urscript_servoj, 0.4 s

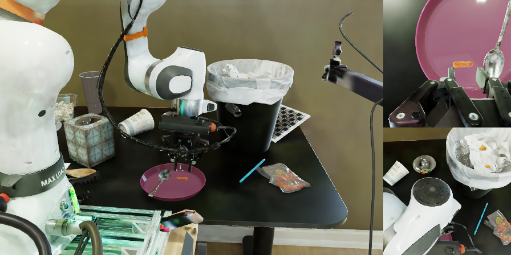R joints -26 28 -5 -142 10 164 -41, 366 -232 41, -7 6 -100, 0 100 6, 37. Camera -532 -370 562, 91 11 -40, 13 -99 0
servoj([-0.4569, 0.4920, -0.0803, -2.4712, 0.1807, 2.8696, -0.7172])
rq_move(147)

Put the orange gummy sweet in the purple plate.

servoj([-0.2763, 0.4400, -0.1322, -2.4320, 0.1204, 2.7480, -0.5779])
rq_move(149)
